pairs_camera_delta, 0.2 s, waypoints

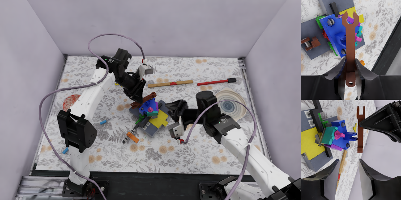R 75 41 753, -85 1 52, -32 -80 -51, 34. L -44 -3 812, 65 42 63, 45 46 -77, 14. Camera 909, 0 -46 -89

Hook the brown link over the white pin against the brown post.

R: position x=+0 y=+0 z=+0 grip=-1 | L: position x=+28 y=+18 z=-35 rotation rx=-1.3 ry=+5.8 rz=+0.1 grip=-14
